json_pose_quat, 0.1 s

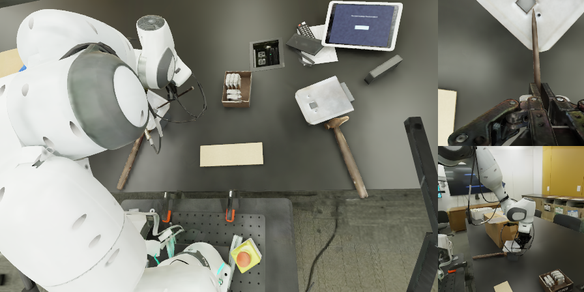R 580 141 173, -6 18 -98, 99 15 -4, 10. Camera 147 -203 954, 28 20 -94, 3 -98 -20
{"arm": {"position": [0.580, 0.141, 0.173], "rotation": [0.084, -0.649, -0.754, -0.049], "gripper": 0.010}}

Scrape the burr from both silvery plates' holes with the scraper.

{"arm": {"position": [0.580, 0.140, 0.172], "rotation": [0.085, -0.640, -0.762, -0.048], "gripper": 0.000}}
